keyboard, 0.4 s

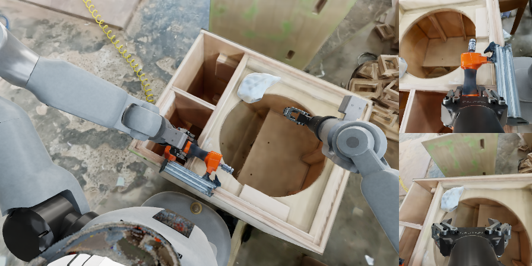R 312 731 292, -5 84 54, 93 24 -29, 100. L -24 839 201, 43 90 -5, -44 15 -89, 42. Camera 1605, -1 95 30, 100 1 0

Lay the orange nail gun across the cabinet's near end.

L> d1 r1 z14
